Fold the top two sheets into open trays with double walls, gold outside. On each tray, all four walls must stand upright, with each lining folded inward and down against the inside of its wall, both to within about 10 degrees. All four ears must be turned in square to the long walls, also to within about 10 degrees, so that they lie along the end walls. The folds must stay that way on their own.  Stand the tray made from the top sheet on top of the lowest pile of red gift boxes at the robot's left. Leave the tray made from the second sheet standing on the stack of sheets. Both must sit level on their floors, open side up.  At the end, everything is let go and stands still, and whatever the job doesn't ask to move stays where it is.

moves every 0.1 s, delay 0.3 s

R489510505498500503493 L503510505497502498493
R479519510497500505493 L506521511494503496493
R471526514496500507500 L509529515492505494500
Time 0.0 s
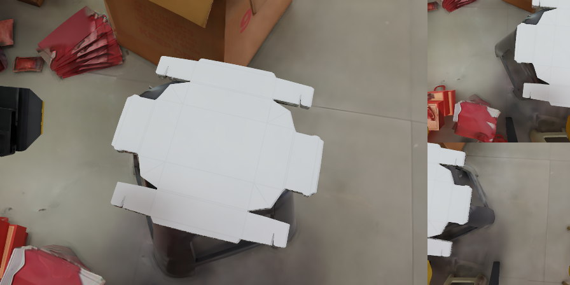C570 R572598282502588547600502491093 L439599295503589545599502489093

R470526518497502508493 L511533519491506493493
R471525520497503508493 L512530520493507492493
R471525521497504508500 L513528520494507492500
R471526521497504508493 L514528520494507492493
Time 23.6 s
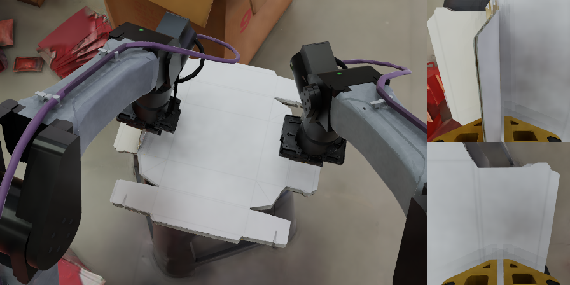C570 R539670305500600500597500477000 L469669319477597502594523476005

R490509500 L495499498
R493507499 L495498499
R495506498 L495498499
R496504498 L496498499
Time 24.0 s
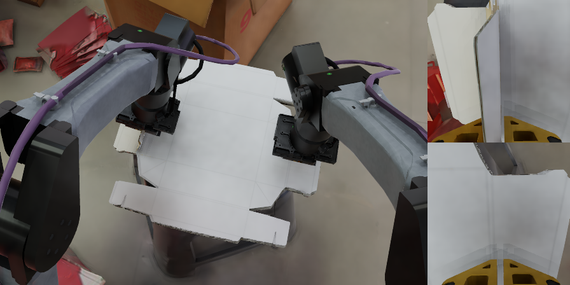C570 R537672306500600500597500477000 L469669318477597502594523476005

R497504498 L496498500
R497504498 L496498500
R497504498 L496498500
R497504498 L497498500
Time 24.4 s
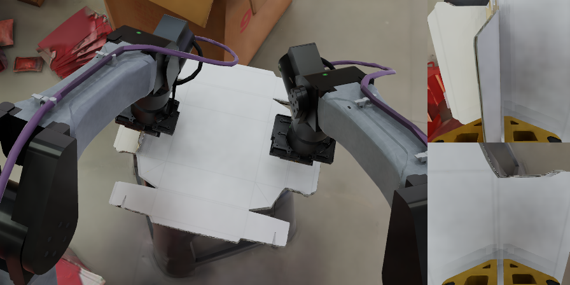C570 R536672306500600500597500476000 L468670318478597503594522476005

R498503498 L498498500
R499502499 L498498500
L498498500
L499498500
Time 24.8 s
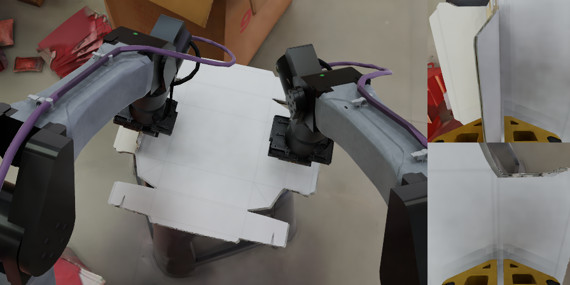C570 R535673305500600499597500477000 L468670318478598503595522476005

L499498500
L499498500
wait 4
R500502499 L500498499500500501525
R500503499 L501497500501500500525
R500504499 L504497503502499498540
R500505499 L507497508504499497535
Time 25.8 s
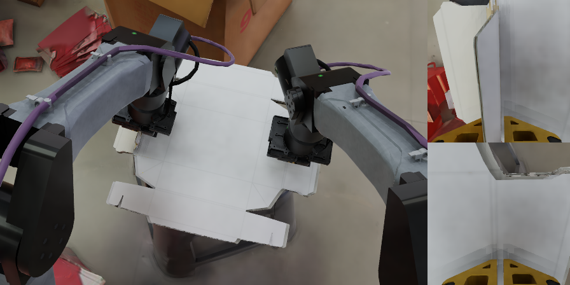C570 R535673306500600499597500476000 L466669317476597502594524475010

R500505498 L508497510505499496524
R501504498 L509497511505499496507
R501503497 L509497512505499495500
R501503496 L510497512506499495500
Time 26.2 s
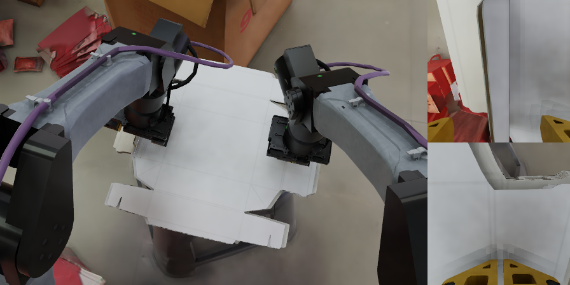C570 R535674306500600500597500476000 L465669315473596499593526474063

R501503496 L510497512506499495500
R501503496 L510498512505499495500
R501503496 L509499511505499496500
R501502496 L508500510504499496500
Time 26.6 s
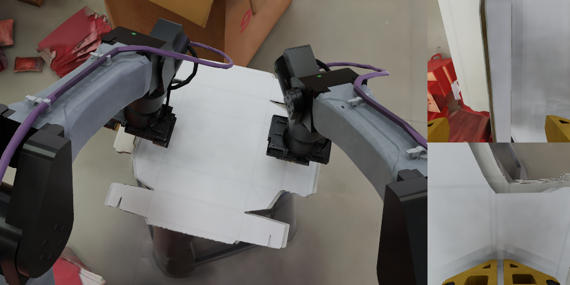C570 R535674306500600500597500476000 L465668315473596499593526474063

R501502497 L507499508504499497500
R501501498 L505499506503499498500
L503499503
L501499501
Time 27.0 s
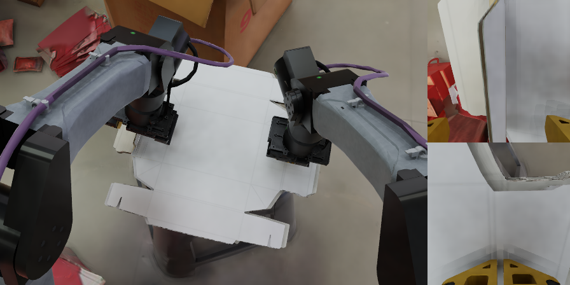C570 R535675306500600500597500476000 L467668317476597502594524475063

hold
hold
R500501499
hold
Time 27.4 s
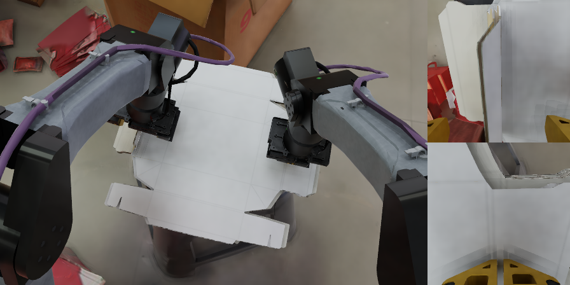C570 R535675305500600499597500476000 L467668318477597503594523476063

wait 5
R500500499
R502500499
R504500499
R506500498
R507500498
R508500497
R509500496
R509500496
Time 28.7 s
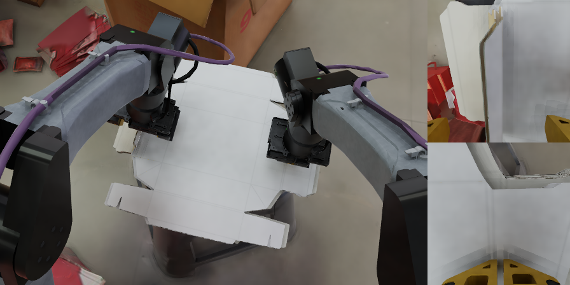C570 R535675305500600500597500476000 L467668318477597504595523477063

R509500496
R508500496
R508500496
R508500496
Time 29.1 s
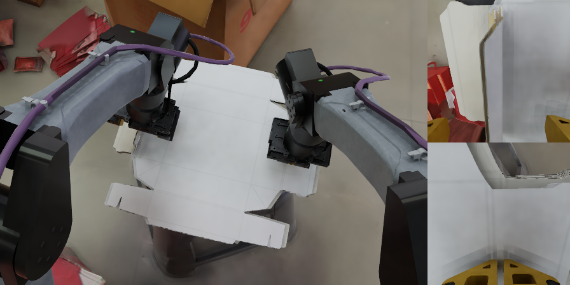C570 R535675305499600501597501476000 L467668318477597504595523477063

R508500496
R508500496
R508500496
R508499496
R509498496
R508497496
R508496496
R509495496
R510493496
R511493496
R511492496
R512491495
R513490495
R513490495
R514489495
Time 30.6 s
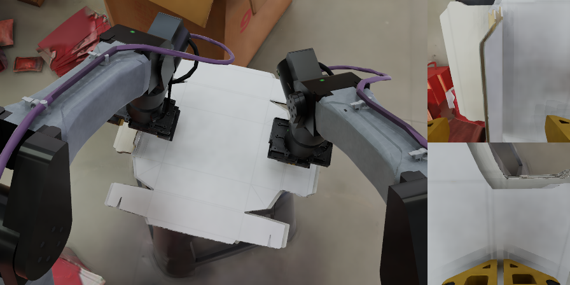C570 R535675305498600500597502477000 L467668318477597504595523477063

R514489495
R514488495
R513488495
R513488495
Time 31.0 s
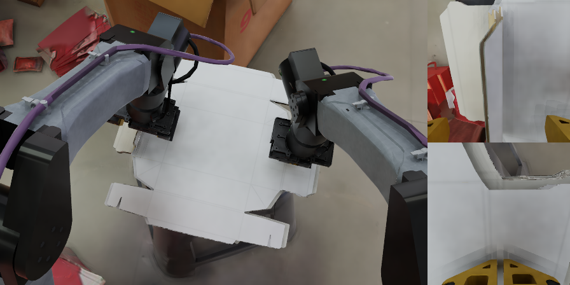C570 R536675305498600500597502477000 L467668318477597504595523477063

R511488495
R511488495
R510487495
R510487495
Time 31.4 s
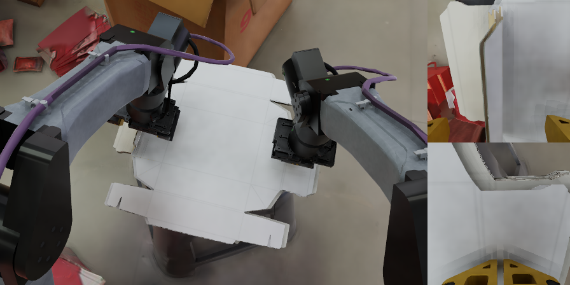C570 R537675305498600500597502476000 L467668318477597504595523477063

R500500500500500500500
R500500500500500500500
R499502501
R498502502
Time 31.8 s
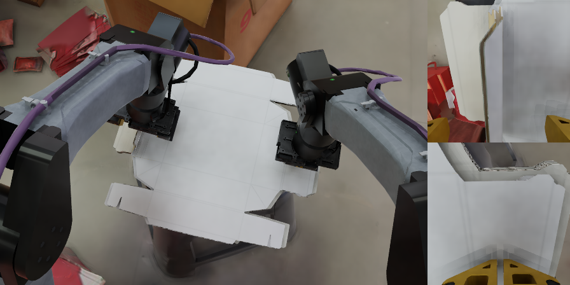C570 R539674303499600497597501476000 L467668318477597504595523477063

R498501502
R498501503
R498501503
R498501503
R498501503
R498501503
R498501503
R498501503
R499501503
R499501503
R499501502
R499501503
R499501503
R499501503
R499501503
R500501502
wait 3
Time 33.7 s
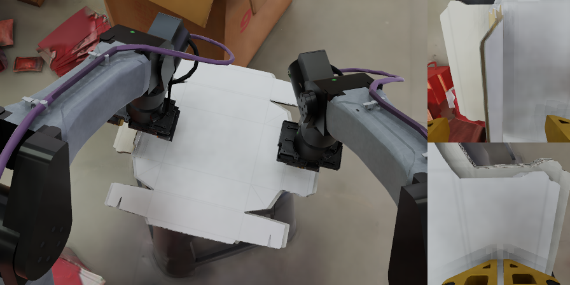C570 R539674303499600497597501476000 L467668318477597504594523477063

hold
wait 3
L501504503498500494488
L502507506497500487488
L505510509496501481482
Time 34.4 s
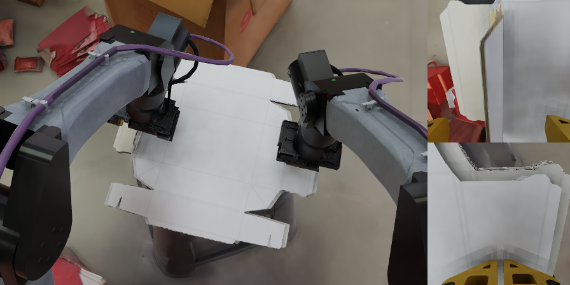C570 R539675304499600498597501476000 L467668318477597503594523477063

L506512512496501478488
L510511512497502481493
L514513511499503486487
L515515511501504490488
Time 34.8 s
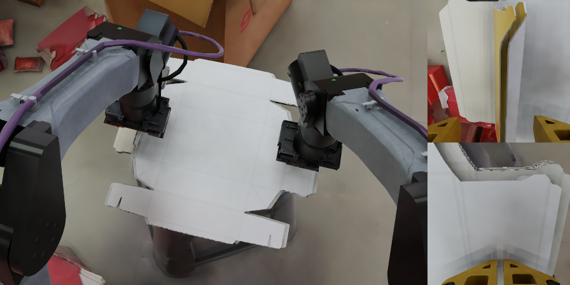C570 R539675304499600498597501476000 L465669318486599499597513478040

L514517512501503493493
L511519512501502494500
L510521510501502495500
L510521510501502495500
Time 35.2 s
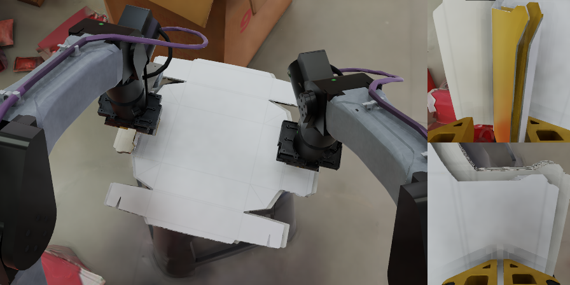C570 R539675304499600498597501476000 L465669319494600498597505478028

L509521508500502495500
L509521507499502496500
L508520506499502496500
L509519506499502496500
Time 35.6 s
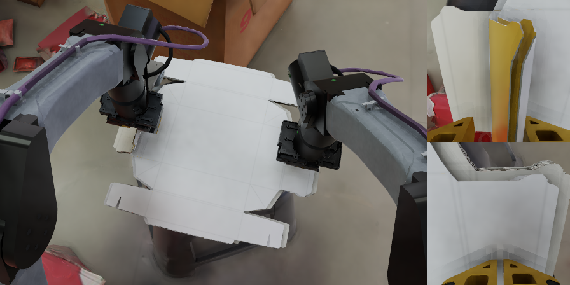C570 R539675304499600498597501476000 L466670320495600499597505478028

L508518506500502496500
L508518506500502496500
L507515505499501496500
L505509504
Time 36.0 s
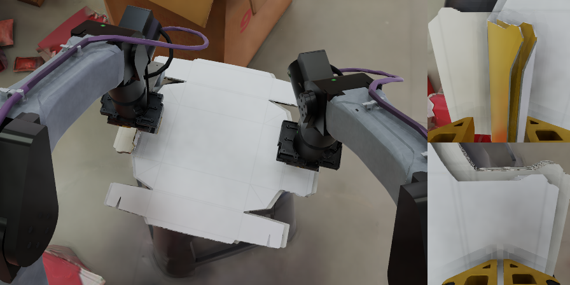C570 R539675304499600498597501476000 L466671320495600498597504477028

L503503503
L502499503
L502498502
L502498502
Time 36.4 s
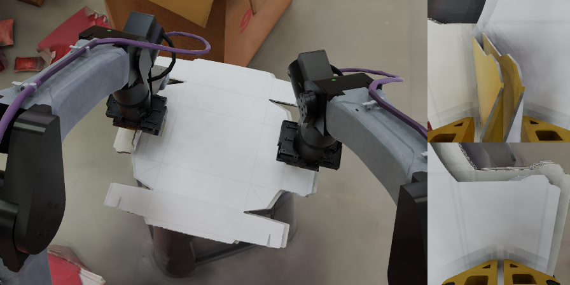C570 R539675304499600498597501476000 L467675320498600497597502476027

L501498502
L500498502
L500499502
L500498502
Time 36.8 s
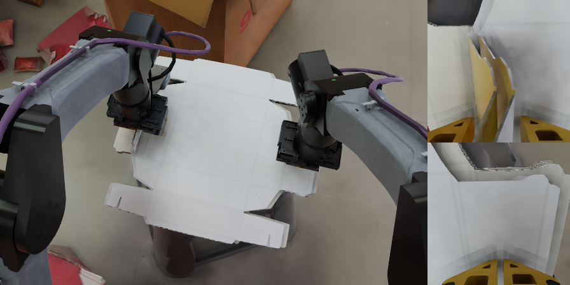C570 R539675304499600498597501476000 L468675321499600497597500476027

L501499502
L501499502
hold
hold
hold
L499501500
hold
hold
hold
hold
hold
L499502500
hold
hold
L499502499
L499501499
hold
L499501499
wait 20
L500501499500500500508
L500501499500500500508
L501501499500500500505
hold
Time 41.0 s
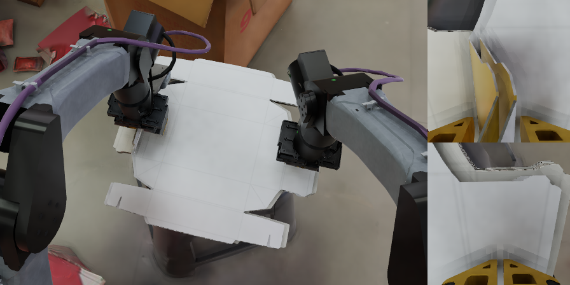C570 R539675304499600498597501476000 L468675321498600498597501476030

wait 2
L501501499500500500509
L501501499500500500509
L502501498500500499505
L505501498
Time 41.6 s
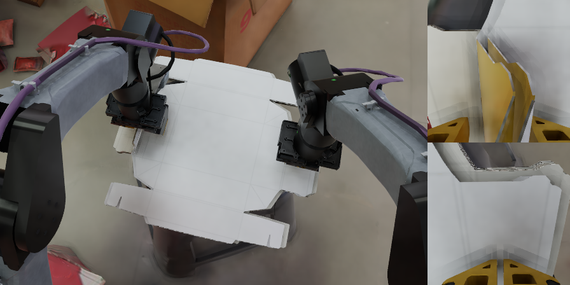C570 R539675304499600498597501476000 L467675321498600498597502477038

L505501498
L505501498
L505501498500501498509
L505501498500501498509
L506501498499501498505
L508501497
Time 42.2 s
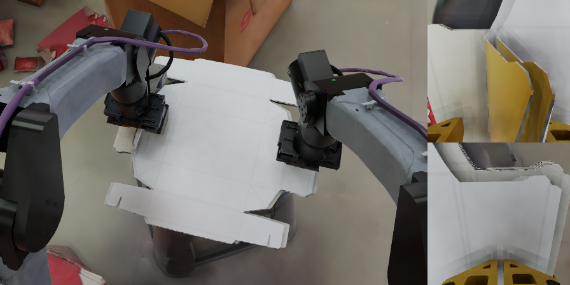C570 R539675304499600498597501476000 L466675321496600498597503477046

L508502497
L508502498
L508502497
L508501497
L508502497
L508501497
L508502497
L508501497
L508502497
L508501497
L508501497
L508501497
L508500497
L508500497
L508500498
L508499498
L508499498
L509499498
L509499498
L509499499
L509499499500501497500
L509499498500501497500
L509499498500501497500
L508499498500501497500
L508499498
L508499497499501497500
L508499497499501497500
L508499497499501497500
L508498498500501497500
L509498498500501497500
L509497498500501497500
L508497498
L508497498500501497500
L509497498500501497500
L509496498500501497500
L509496498500501497500
L509496499500501497500
L509496499500501497500
L509496499500501497500
L509496498500501497500
L509496498500501497500
L508496498500501497500
L509496498500501497500
L509496498500501497500
L509496498500501497500
L509496498500501497500
L508495499500501497500
L509494499500501497500
L509493499500501497500
L509492498500501497500
L509490499500501497500
L509489499500501497500
L509486499500501497500
L509484499500501497500
L509480498500501497500
L509476499500502497500
L509473498500501497500
L508470499
L507471501
